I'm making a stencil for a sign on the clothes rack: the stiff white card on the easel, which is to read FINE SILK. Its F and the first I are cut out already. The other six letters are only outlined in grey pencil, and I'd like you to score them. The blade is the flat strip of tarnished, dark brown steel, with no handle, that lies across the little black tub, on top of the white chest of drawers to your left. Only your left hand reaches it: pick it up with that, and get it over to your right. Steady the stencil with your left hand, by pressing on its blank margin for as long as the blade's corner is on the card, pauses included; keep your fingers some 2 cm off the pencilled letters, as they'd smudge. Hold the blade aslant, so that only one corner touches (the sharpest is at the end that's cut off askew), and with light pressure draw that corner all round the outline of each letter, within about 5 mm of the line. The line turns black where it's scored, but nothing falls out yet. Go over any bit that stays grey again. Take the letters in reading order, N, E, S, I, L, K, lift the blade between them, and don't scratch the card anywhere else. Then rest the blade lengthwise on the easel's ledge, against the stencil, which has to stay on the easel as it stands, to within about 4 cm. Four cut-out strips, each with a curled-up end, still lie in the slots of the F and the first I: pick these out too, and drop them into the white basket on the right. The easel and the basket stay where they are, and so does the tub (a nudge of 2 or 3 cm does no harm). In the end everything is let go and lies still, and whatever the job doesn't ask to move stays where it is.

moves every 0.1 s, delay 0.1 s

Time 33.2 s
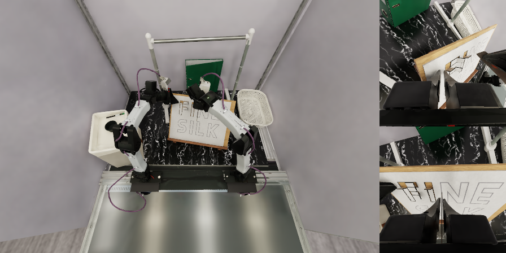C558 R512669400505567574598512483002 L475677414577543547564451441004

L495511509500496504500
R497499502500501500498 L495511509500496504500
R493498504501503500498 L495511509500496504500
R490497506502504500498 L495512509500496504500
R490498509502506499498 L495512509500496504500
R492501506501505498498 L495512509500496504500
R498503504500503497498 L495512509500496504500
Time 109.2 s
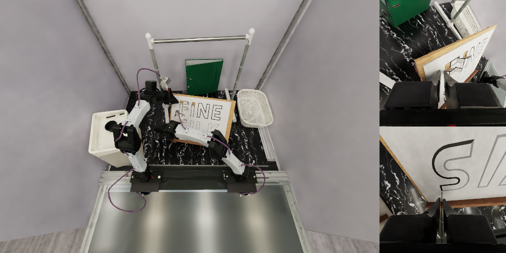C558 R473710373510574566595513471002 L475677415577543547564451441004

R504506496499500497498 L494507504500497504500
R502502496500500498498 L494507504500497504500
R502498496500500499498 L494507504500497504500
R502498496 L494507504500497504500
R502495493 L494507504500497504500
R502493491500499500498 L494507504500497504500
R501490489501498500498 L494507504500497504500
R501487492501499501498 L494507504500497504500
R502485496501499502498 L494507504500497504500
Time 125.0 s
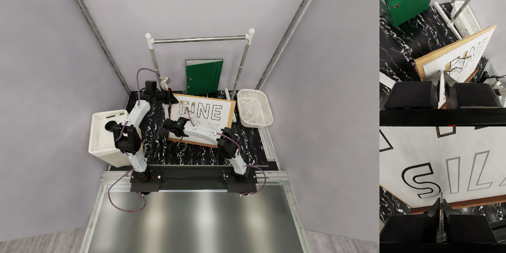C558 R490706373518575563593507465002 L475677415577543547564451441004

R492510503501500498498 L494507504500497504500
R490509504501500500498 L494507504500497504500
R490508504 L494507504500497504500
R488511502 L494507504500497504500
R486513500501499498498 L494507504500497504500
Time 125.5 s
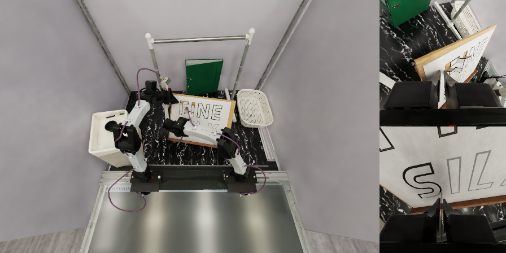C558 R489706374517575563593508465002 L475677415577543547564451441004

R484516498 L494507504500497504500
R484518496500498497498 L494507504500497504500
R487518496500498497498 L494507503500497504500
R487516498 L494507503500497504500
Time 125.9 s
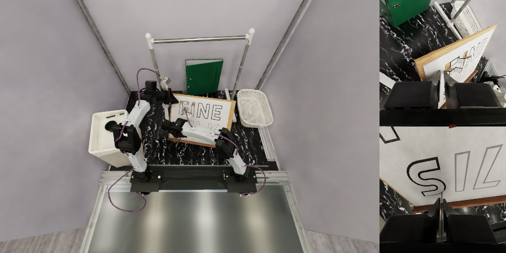C558 R486708373516575564594508467002 L475677415577543547564451441004

R485514500 L494507504500497504500
R483513500501499499498 L494507504500497504500
R483514499 L494507504500497504500
R488514499 L494507504500497504500
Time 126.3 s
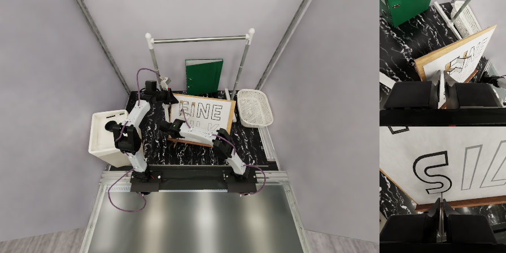C558 R482709372514575564595509469002 L475677415577543547564451441004

R487512501501500499498 L494507504500497504500
R486511502502500499498 L494507504500497504500
R485510503 L494507504500497504500
R483510504503500500498 L494507504500497504500
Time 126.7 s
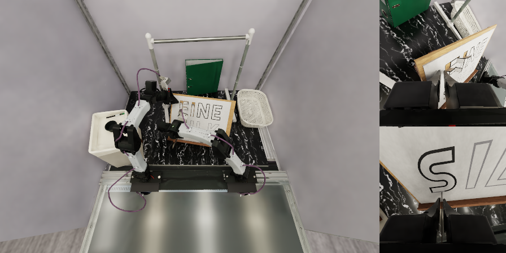C558 R479709373513575565595510470002 L475677415577543547564451441004

R484510504 L494507504500497504500
R486510504503500499498 L494507504500497504500
R486509505 L494507504500497504500
R489510504503501499498 L494507504500497504500
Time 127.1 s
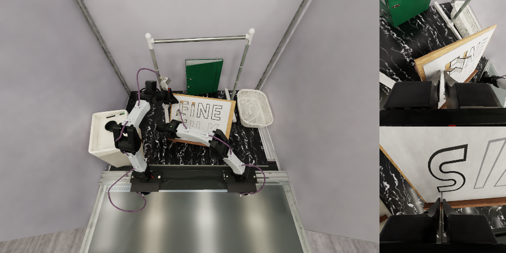C558 R475709373510575566595513471002 L475677415577543547564451441004

R491511503 L494507504500497504500
R496508500 L494507504500497504500
R498504499502500498498 L494507504500497504500
R501501497 L494507504500497504500
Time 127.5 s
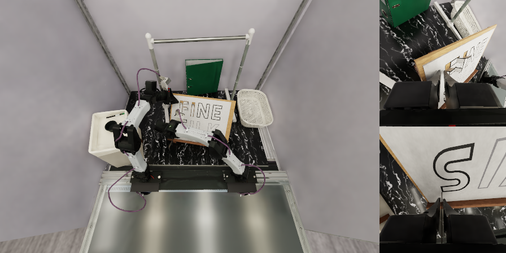C558 R473709374509574566595514471002 L475677415577543547564451441004

R501500496 L494507504500497504500
R501497494502500499498 L494507504500497504500
R501495491503499499498 L494507504500497504500
R500493490503499499498 L494507504500497504500
R501487494503499501498 L494507504500497504500
R501483499503500502498 L494507504500497504500
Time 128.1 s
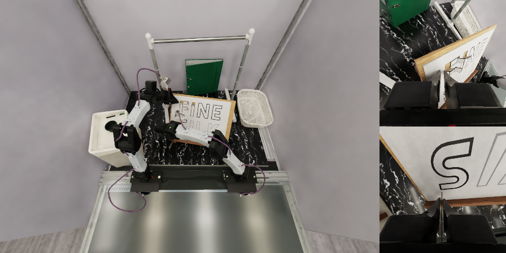C558 R474709372509575566595513472002 L475677415577543547564451441004

R504483503503501502498 L494507504500497504500
R506484505502501502498 L494507504500497504500
R505488505 L494508504500497504500
R504492503 L494507504500497504500
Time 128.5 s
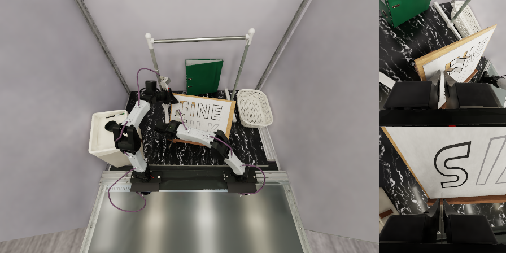C558 R473705371507574567595516473002 L475677415577543547564451441004

R503496502 L494507504500497504500
R503497501 L494507504500497504500
R502497501 L494507504500497504500
R502497501 L494507504500497504500
R502497500 L494507504500497504500
R502497500 L494507504500497504500
R502498501 L494507504500497504500
R502498501 L494507504500497504500
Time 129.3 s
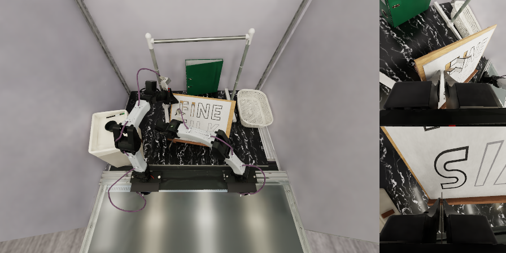C558 R474704372506574567595517473002 L475677415577543547564451441004

R502499501 L494507504500497504500
L494507504500497504500
L494507504500497504500
L494507504500497504500
R513490504502500498498 L494507504500497504500
R523481508504499497498 L494507504500497504500
R534473513505499497498 L494507504500497504500
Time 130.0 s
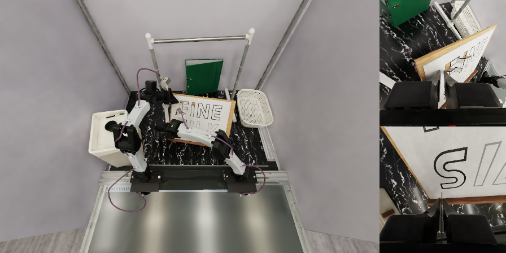C558 R475703372507574567595516473002 L475677415577543547564451441004

R537468518506499497498 L494507504500497504500
R535470522507499498498 L494507504500497504500
R532477524507499496498 L494507504500497504500
R531484524506499495498 L494507504500497504500
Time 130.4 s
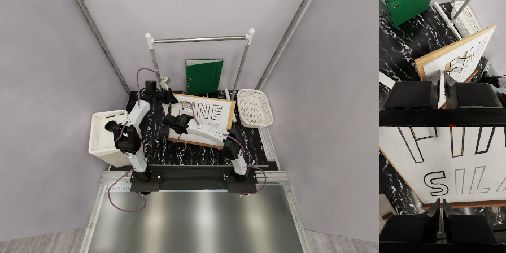C558 R488693376509570570595515473002 L475677415577543547564451441004

R531486526506500495498 L494507504500497504500
R517494517503499497498 L494507504500497504500
R504499509501498500498 L494508504500497504500
R495503504500497501498 L494507504500497504500
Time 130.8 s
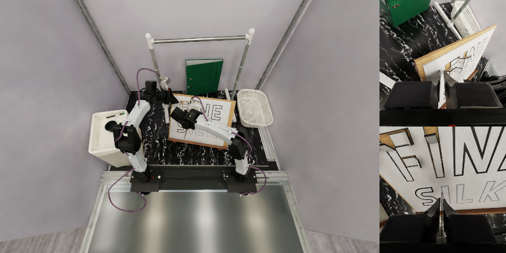C558 R499688383512568573595512473002 L475677415577543547564451441004

R493507502499496502498 L494507504500497504500
R494508502499496502498 L494507504500497504500
R495507502498497503498 L494507504500497504500
R493505502498497503498 L494507504500497504500
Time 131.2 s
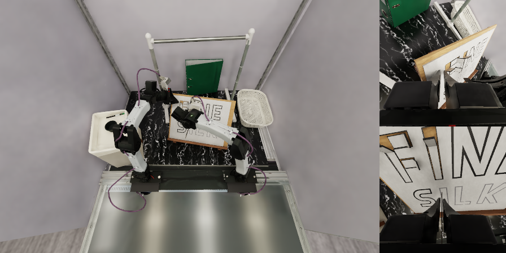C558 R500688383512567573596510474002 L475677415577543547564451441004

R493505502498496503498 L494507504500497504500
R492506501498497503498 L494507504500497504500
R492506500498497503498 L494507504500497504500
R491505501498498503498 L494507504500497504500
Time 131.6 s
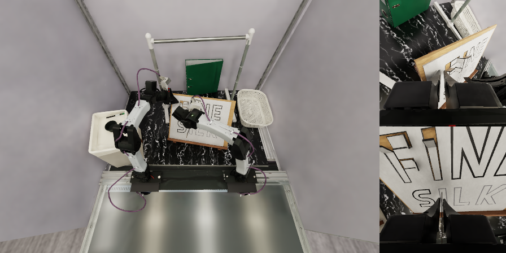C558 R500688383511567573597510476002 L475677415577543547564451441004

R491506501498498503498 L494507504500497504500
R490507506499500503498 L494507504500497504500
R491508512500502501498 L494507504500497504500
R493509513 L494507504500497504500
